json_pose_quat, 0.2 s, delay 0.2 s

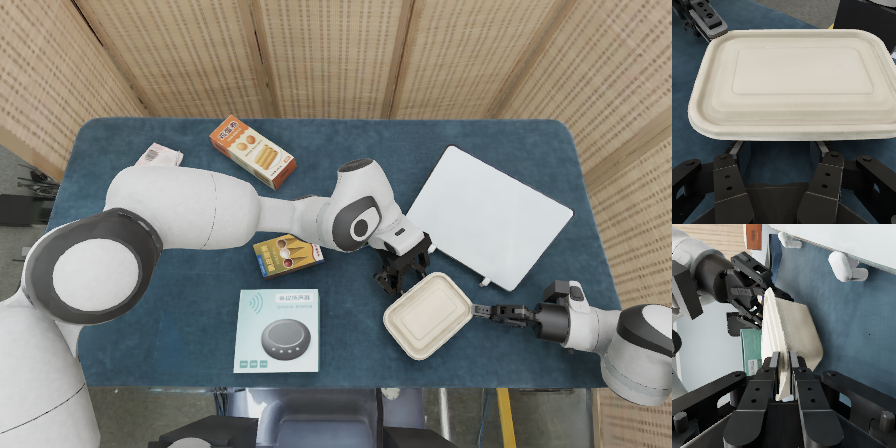R 353 -336 57, 15 96 -26, -4 -25 -97, 8. L 402 -196 26, -53 -46 -71, -66 75 0, 53. Camera 225 -23 839, 37 1 -93, 6 -100 1
{"right": {"position": [0.353, -0.336, 0.057], "rotation": [0.608, -0.790, 0.062, -0.046], "gripper": 0.008}, "left": {"position": [0.402, -0.196, 0.026], "rotation": [0.355, 0.328, -0.866, 0.133], "gripper": 0.053}}

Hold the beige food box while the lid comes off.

{"right": {"position": [0.354, -0.334, 0.062], "rotation": [0.645, -0.761, 0.057, -0.047], "gripper": 0.000}, "left": {"position": [0.397, -0.200, 0.028], "rotation": [0.354, 0.329, -0.866, 0.131]}}
